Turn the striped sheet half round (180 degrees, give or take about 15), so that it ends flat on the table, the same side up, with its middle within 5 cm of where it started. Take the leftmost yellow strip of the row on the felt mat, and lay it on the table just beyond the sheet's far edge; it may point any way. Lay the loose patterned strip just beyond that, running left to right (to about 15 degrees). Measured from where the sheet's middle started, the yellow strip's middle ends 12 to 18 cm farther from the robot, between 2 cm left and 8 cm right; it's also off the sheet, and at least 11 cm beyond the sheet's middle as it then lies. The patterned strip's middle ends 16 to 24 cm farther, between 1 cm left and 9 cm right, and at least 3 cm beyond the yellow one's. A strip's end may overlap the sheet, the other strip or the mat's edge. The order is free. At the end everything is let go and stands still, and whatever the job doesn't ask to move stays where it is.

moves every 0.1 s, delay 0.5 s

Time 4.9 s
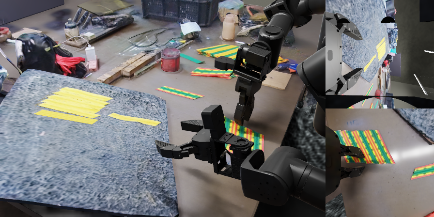C535 R573674475500600500567500574035e624593539 L501645426426528562565502576108e615618332

R500506501
R500507501e493492501
R500507501e492491501
R500500500
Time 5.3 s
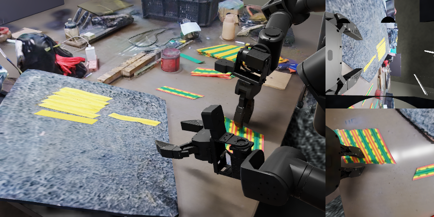C535 R573676475500600500567500574035e622592539 L501645426426528562565502576108e615618332

R500500500
hold
hold
R501501501500500500466
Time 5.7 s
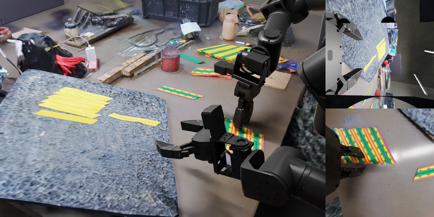C535 R572678475499600500567500574035e621590539 L501645426426528562565502576108e615618332

R501501501500500500466
R502502502500500500474
R501503501500500500490
R502502501500500499492
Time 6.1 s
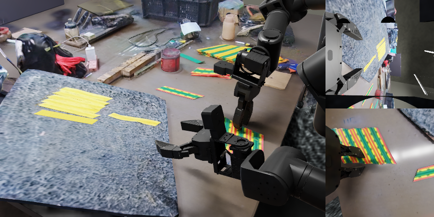C535 R572678474500600500567500574035e619589539 L501645426426528562565502576108e615618332

R502502501500500499492
R502502501500500500492
R502495501
R502488501
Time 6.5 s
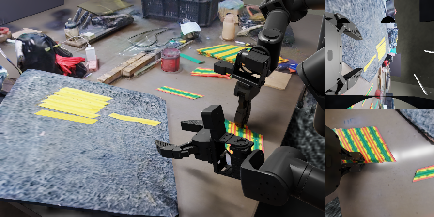C535 R572677474499600500567501574009e620589539 L501645426426528562565502576108e615618332

R500490501
R498496502
R499499502
hold
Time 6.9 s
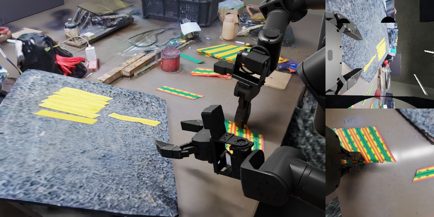C535 R572677474499600500567501574009e620589539 L501645426426528562565502576108e615618332

hold
hold
hold
hold
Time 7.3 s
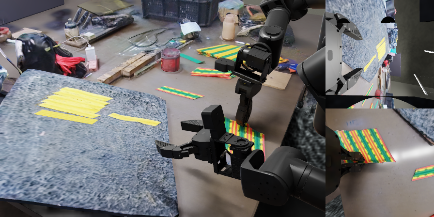C535 R573675474499600500567501574009e620588540 L501645426426528562565502576108e615618332

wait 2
R492500505500492499492
R483500510500484499492
R476499513501481501492
R477499512501481501492
R479500510500481501492
R479500509500480501492
R480500507501480500492
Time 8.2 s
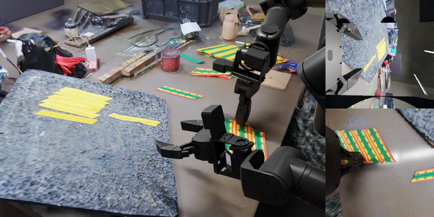C535 R570675476501600499558500582009e618585540 L501645426426528562565502576108e615618332

R480500506501481500492
R481500505501481500492
R481500504501480500492
R481500502500480500492
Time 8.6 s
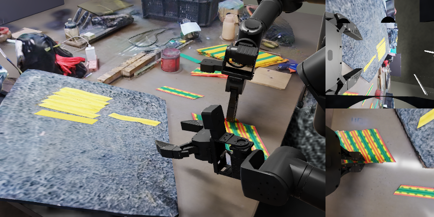C535 R562675480500600499532501595009e613580539 L501645426426528562565502576108e615618332

R482500501500480501492
R483501500501480501492
R484500498501480500492
R483499497501481500492
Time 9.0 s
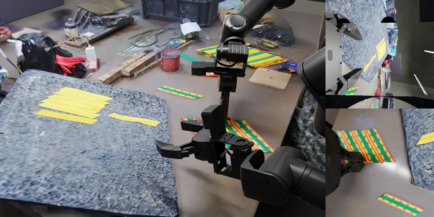C535 R555675482500600499503501600009e605575536 L501645426426528562565502576108e615618332

R483499496500481500492
R485500494500480500492e486504485
R487499493500480500492e487504486
R490500488499480500492
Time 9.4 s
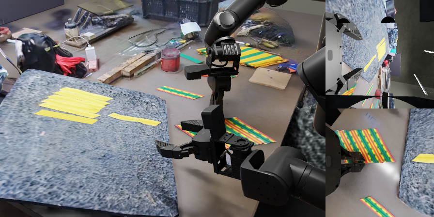C535 R548675482500600499474501597009e597572531 L501645426426528562565502576108e615618332

R490500489500480500492
R491499488500480500492
R492499487500480500492
R495500487501480500492
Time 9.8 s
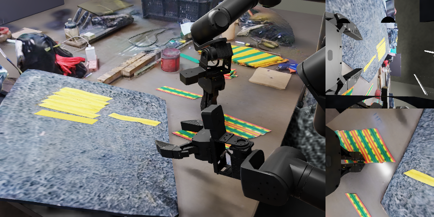C535 R542675480501600499448501585009e591571525 L501645426426528562565502576108e615618332

R496500487501480500492
R497500487501479500492
R498501488501479500492
R500501487501479500492
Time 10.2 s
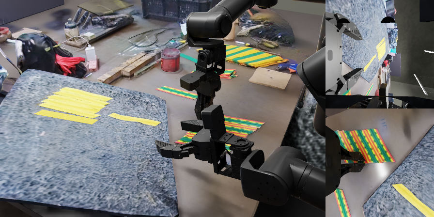C535 R538675476501600499426502567009e587570520 L501645426426528562565502576108e615618332

R501501487501480500492e497495496
R503501487500480500492e498498498
R505502484499480500492
R507501485501479500492
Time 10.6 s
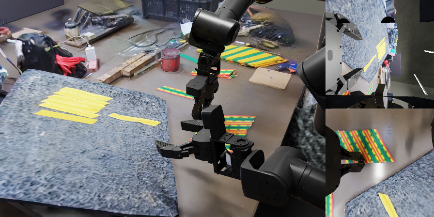C535 R536675471501600499410501543009e583565517 L501645426426528562565502576108e615618332

R507501486501479500492
R508501486501480499492e499502499
R509501487501480499492e500506501
R512502482499480499492
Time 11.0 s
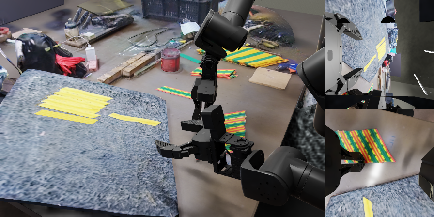C535 R536675465501600499401501515009e582562514 L501645426426528562565502576108e615618332

R513502485500480500492
R513502487501480500492
R514504486500480499492e501507501
R514504487500481500492e502513504
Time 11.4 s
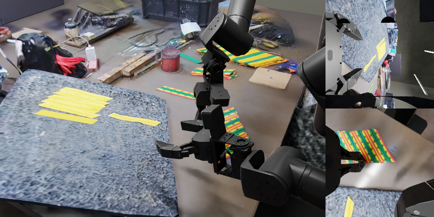C535 R538674459501600500401501485009e581559513 L501645426426528562565502576108e615618332

R516505487499484499492
R513504490500487499492
R510503495501490500492e502510502
R509502495501492500492e503514505
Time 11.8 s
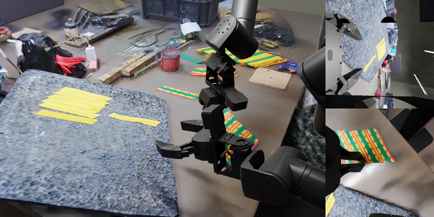C535 R542675453501600501410501457009e580559512 L501645426426528562565502576108e615618332

R510503493499494499492
R507502493499494499492
R506502496500494499492
R506502497501494500492e504513505
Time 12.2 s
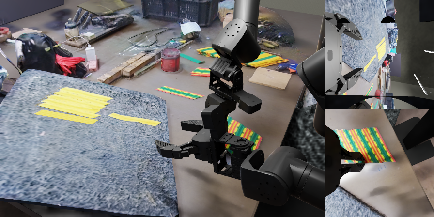C535 R547676449500600501420501440009e581561513 L501645426426528562565502576108e615618332

R505501498501495500492e505517507
R506501496499499499518
R502500497499500500518
R501500499500500500515
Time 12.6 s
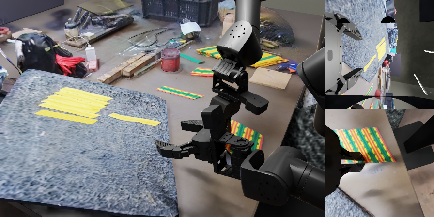C535 R550676447501600500425501434009e582565514 L501645426426528562565502576108e615618332

R501500500500500500507e502506502
Re502506502
R502501499
hold
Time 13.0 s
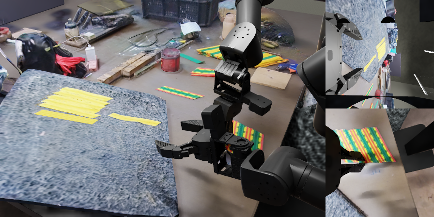C535 R551676446501600501428501431019e583568515 L501645426426528562565502576108e615618332

hold
R497485511500498500500
R493469523500497500500
R486475533500497501510
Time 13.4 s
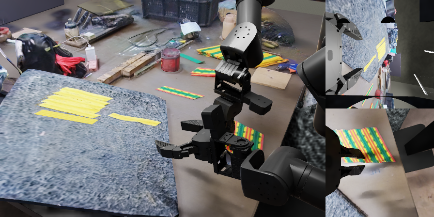C535 R551676446501600501428501431026e584568517 L501645426426528562565502576108e615618332

R486489535500497501510e519496524
R488496539501497500508e519502522
R492498524
R491498524500499501510
R490497531500497501509
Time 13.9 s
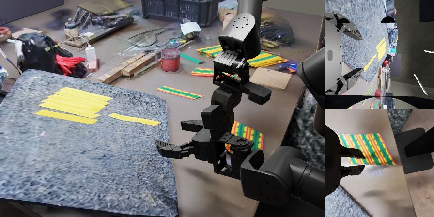C535 R549669453501600500431501428028e587564521 L501645426426528562565502576108e615618332

R488498540501498500507
R491499527
R491499526501498501509
R491498531500496501509
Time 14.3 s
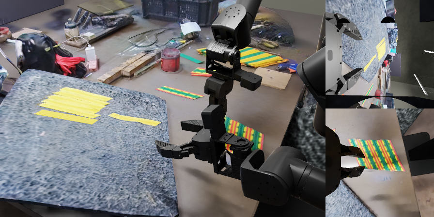C535 R546667464501600500434501425037e593563528 L501645426426528562565502576108e615618332

R488498540500497500507e512502510
R492499527e508504506
R492500526501499500509
R491501530500497500508
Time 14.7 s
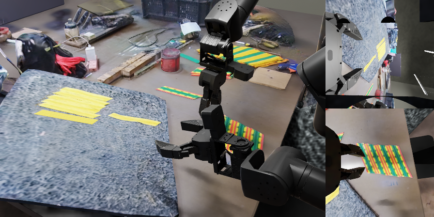C535 R543667475501600500437501422045e597561532 L501645426426528562565502576108e615618332

R488501539501498501506
R492501528
R493502526501498500500
R491504532500496500500
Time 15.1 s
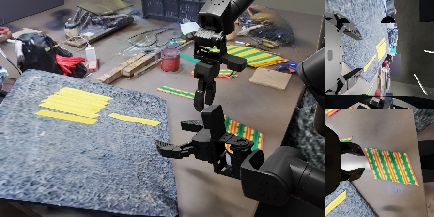C535 R540666486502600500441501419053e600561534 L501645426426528562565502576108e615618332

R489505538501497500500
R494504525
R494505524500498500500e498510498
R492507530500496500500e494513495
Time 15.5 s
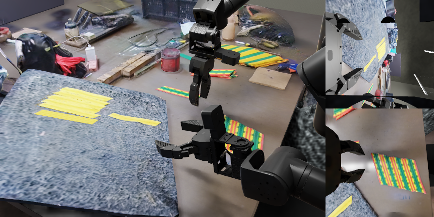C535 R536666498501600500444500417059e600561534 L501645426426528562565502576108e615618332

R490508534
R493505522500499500500
R495505519501498500500
R495505519
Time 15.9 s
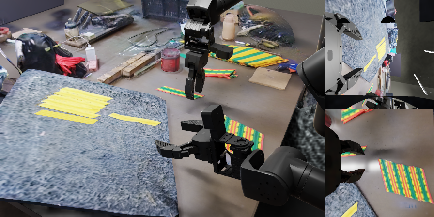C535 R533667510501600500448500414059e599563533 L501645426426528562565502576108e615618332

R495504518500498500500
R497504515
R498504513
R499504510
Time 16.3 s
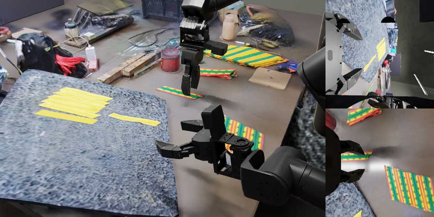C535 R530670520500600500451500413059e596566530 L501645426426528562565502576108e615618332

R499503509501499499500
R500503508
R500503507
R500503508
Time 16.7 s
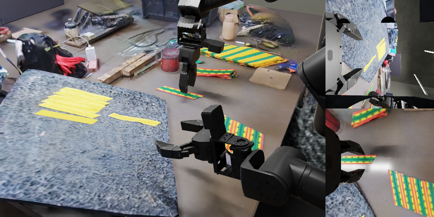C535 R528670526500600499452499412059e592568527 L501645426426528562565502576108e615618332

R500502507501499500500
R500502504
R501501502e498504497
R501501502
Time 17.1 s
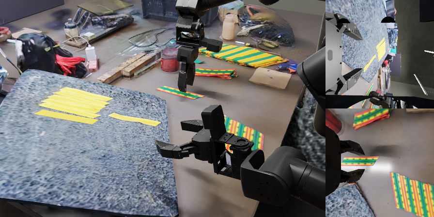C535 R527671529500600500453500412059e590570524 L501645426426528562565502576108e615618332

hold
R502501502
R502501502
R502501502
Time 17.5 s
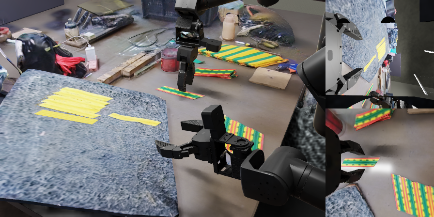C535 R526671530500600501454500411059e589570523 L501645426426528562565502576108e615618332

hold
hold
hold
hold
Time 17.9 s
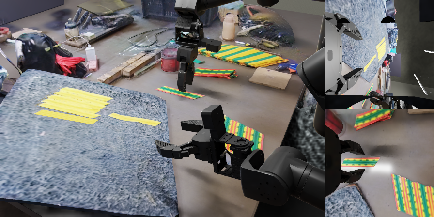C535 R527672530500600500454500411059e589571523 L501645426426528562565502576108e615618332

R500503500
R500505499
R500506498
R500506497
R500506497
R500506498e496505494
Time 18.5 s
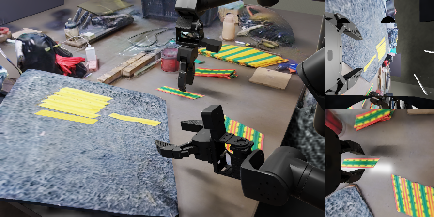C535 R527672530500600501454500411059e589571523 L501645426426528562565502576108e615618332

R499506498e496506493
R499506498
R499506497
R499506498
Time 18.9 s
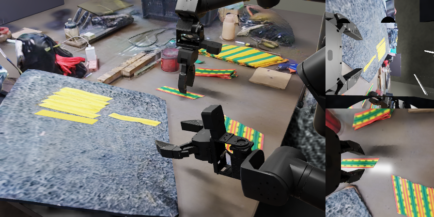C535 R527674530500600501454500411059e589572523 L501645426426528562565502576108e615618332

R499506499
R500506499
R501507499
R500507499e494506490
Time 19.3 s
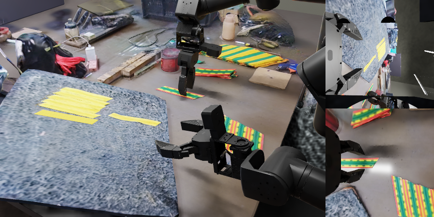C535 R527677530500600501454500411059e589574522 L501645426426528562565502576108e615618332

R499506499e494506489
R500500500
R500500500
hold
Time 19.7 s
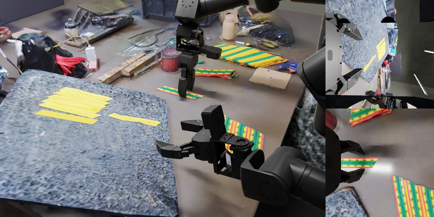C535 R527679530500600500454500411059e588575520 L501645426426528562565502576108e615618332

hold
R500500500500500500481
R500500500500500500481
R501501500500500500485
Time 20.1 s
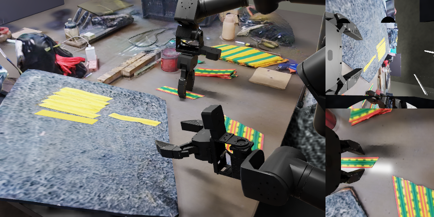C535 R527679530500600500454500411061e587576519 L501645426426528562565502576108e615618332

R501503499500500500493
R502503499
R502503499
R502503499
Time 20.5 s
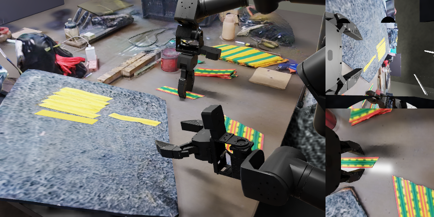C535 R527679530500600500454500411049e587576520 L501645426426528562565502576108e615618332

R502494499500500499506
R502485499
R499487500
R497493500
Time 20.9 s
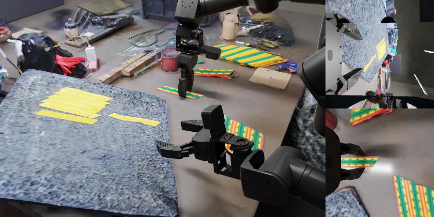C535 R527679530499600501454500411046e588575520 L501645426426528562565502576108e615618332

hold
R499499499
R499499500
R499499500
